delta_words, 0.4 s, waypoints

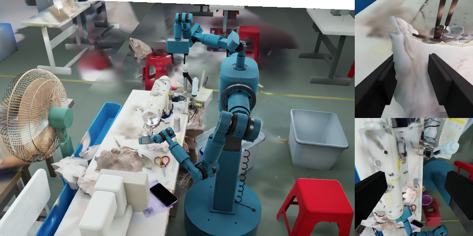R 8 880 1963, 2 100 1, 99 -2 -16, 72. L -195 1266 1592, -30 61 73, 95 12 29, 33. Camera 1308, 0 56 83, 100 0 0

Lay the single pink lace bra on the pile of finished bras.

L right 6 up 29 near 25 tipnear 3 cw 1 tipright 1 close 33
